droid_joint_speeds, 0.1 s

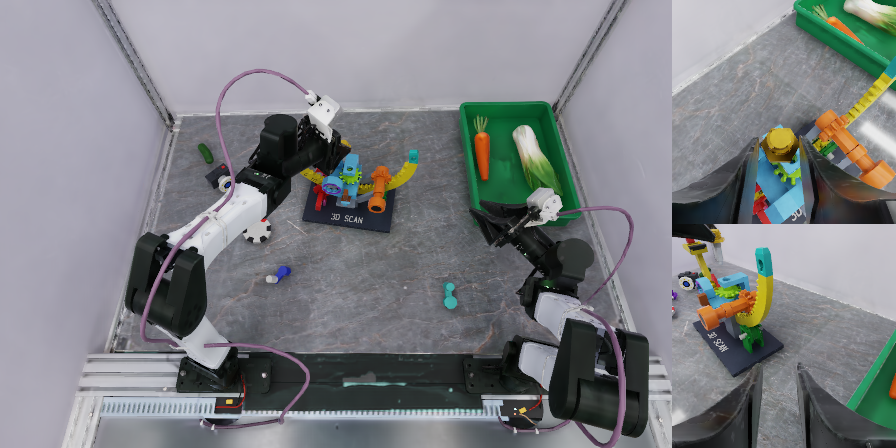R joints -14 65 11 70 -54 12, 295 -234 202, 75 64 15, 65 -76 0, 24. L joints -24 94 69 10 19 6, 434 48 238, 69 -69 -24, -71 -71 0, 31. Camera -149 24 948, 48 4 -88, 1 -100 -4

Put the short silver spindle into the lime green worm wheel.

[0.00, 0.00, 0.00, 0.00, 0.00, 0.00, 0.70, -0.02, 0.03, -0.06, 0.11, -0.04, -0.01, 0.95]
